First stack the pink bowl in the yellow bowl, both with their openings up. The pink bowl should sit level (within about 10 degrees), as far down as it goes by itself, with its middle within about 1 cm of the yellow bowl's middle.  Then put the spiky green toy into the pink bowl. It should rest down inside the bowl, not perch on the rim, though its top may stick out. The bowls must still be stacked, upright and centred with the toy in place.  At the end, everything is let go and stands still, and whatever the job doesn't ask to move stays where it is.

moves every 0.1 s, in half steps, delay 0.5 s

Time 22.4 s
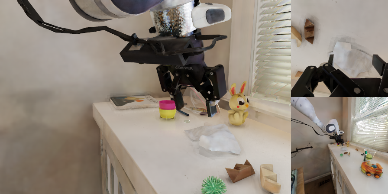C511 R526536376525594524431501572076e419434296

R480498403
R479498419
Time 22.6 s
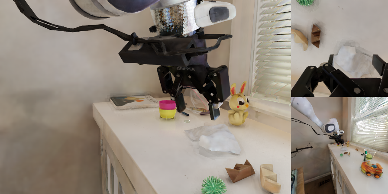C511 R526536370525594524430501572076e417433294

R479512421
R477528423
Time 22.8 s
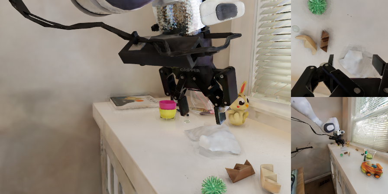C511 R526535364525594523431501572076e415433292

R479542419
R482556435
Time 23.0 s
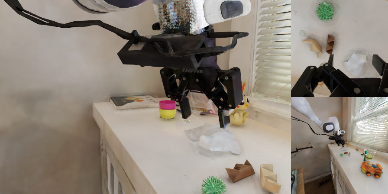C511 R526535358525594523430501572076e413432290

R481560455
R483560477
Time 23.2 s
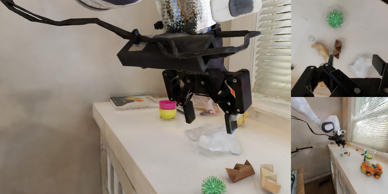C511 R527536352525594523431501572076e412432288

R485556489
R490546493
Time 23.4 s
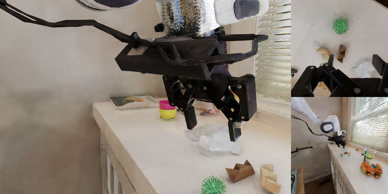C511 R527538346525594523430500572076e411431287

R490538495
R490532499
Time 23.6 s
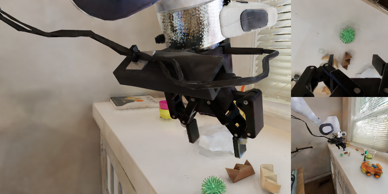C511 R526542341525594524430500572076e411431287

R490528499
R490526501
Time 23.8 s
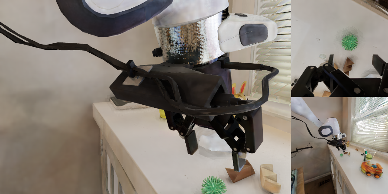C511 R526546340525594524430500572076e412432287

R488524501
R488524501
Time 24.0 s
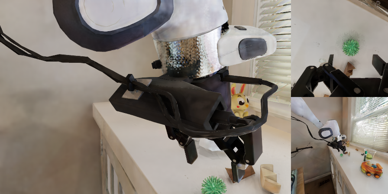C511 R526549339525594524430500572076e414432288

R488522499
R490516499
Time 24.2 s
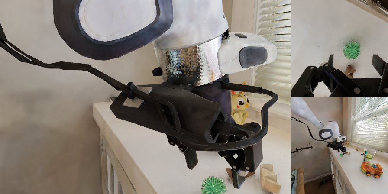C511 R526551339525594524430500572076e415432288

R490510499
R490506499
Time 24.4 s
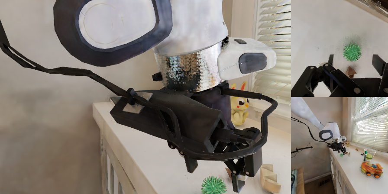C511 R526553339525594524430500572076e416432289

R490504499
R490504499
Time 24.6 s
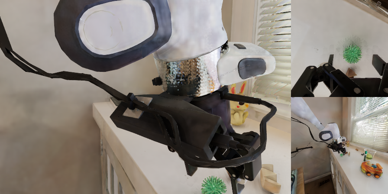C511 R526554339525594524430500572076e417433289

R490504499
R492502497
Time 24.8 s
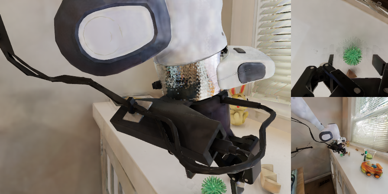C511 R526555339525594524430500571076e418433290

R494500498
R496496498
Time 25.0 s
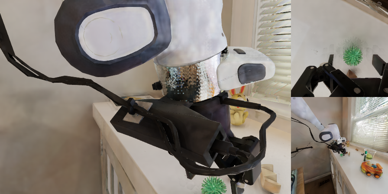C511 R526555339525594524430500571076e418433290

R496496500
R498494500
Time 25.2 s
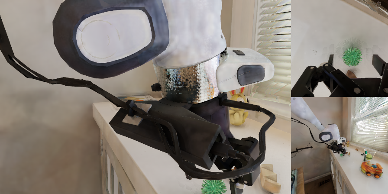C511 R525556339525594525430500571076e418433290

R498494500
R498496498
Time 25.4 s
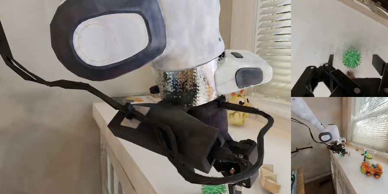C511 R525556339525594525429500571076e418433290

hold
hold
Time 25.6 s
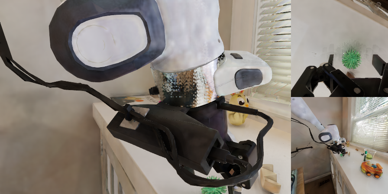C511 R525556339525594525429500571076e418433290

hold
hold
hold
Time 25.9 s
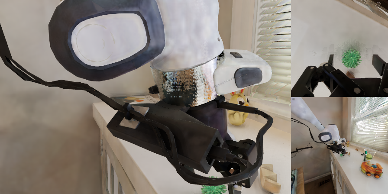C511 R525556339525594525429500571076e417433290

R500500502500500502460
R500500502500500502460
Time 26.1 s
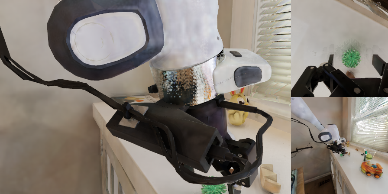C511 R524556339525593525429500571076e417433290

R500500502500500502460
R500500502500500502460
R500500502500500502460
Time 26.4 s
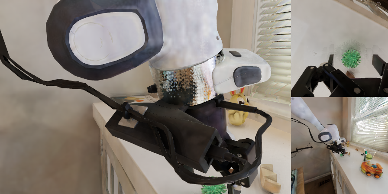C511 R524556339525593525429500571076e417433290

R500500500500500502460
R500500502500500502465
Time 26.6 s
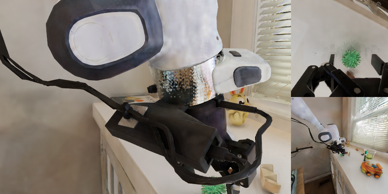C511 R524556339525593525429500571068e417433290

R500500502500500500471
R502500502500500500471
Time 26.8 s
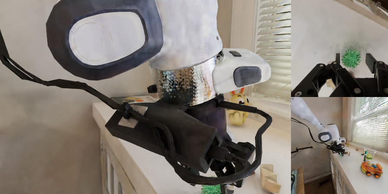C511 R524556339525593525429500571049e417433290

R502500500500500500471
hold
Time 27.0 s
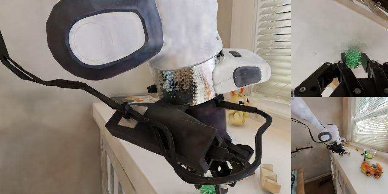C511 R524556339525594525429500571032e417433290

hold
hold
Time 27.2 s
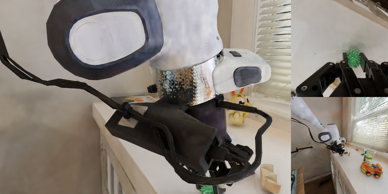C511 R524556339525594525429500571029e417433289

hold
R502472500
R502444500
R500400504
R498364504
R496380526
R493408547
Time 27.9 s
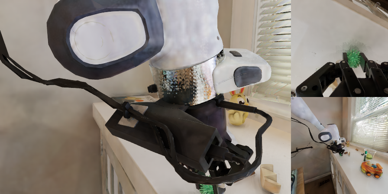C511 R524555339524594525429499570029e417433289

R490444567496504498490
R493478555494504500490
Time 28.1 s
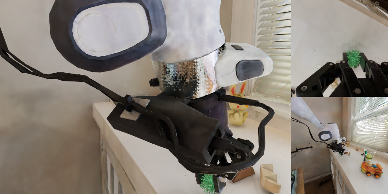C511 R524552340524594526429499570029e415432289

R498496564494504500490
R503506572494504500490
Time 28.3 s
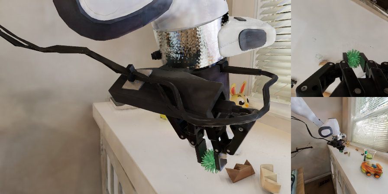C511 R525542342524593527428498569029e411431286

R505510586494504500490
R507512576494504500490
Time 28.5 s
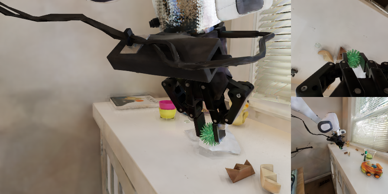C511 R524534345524593528428498569029e407431285

R509512580
R509512584
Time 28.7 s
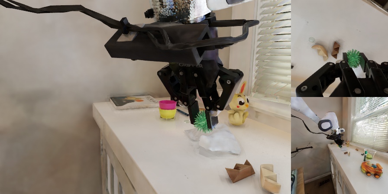C511 R523532350524593528428498570029e406431285

R510510594
R509510580
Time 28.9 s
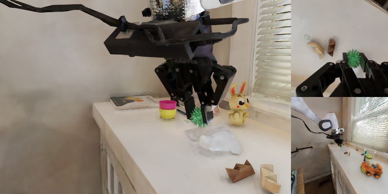C511 R522531355524593527428498570029e407431286

R509512582
R509512586
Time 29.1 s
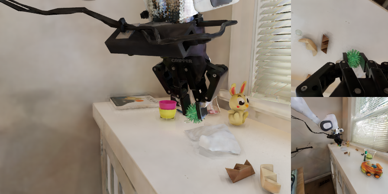C511 R521531361524593527428498570029e409431288

R508512596
R507510582
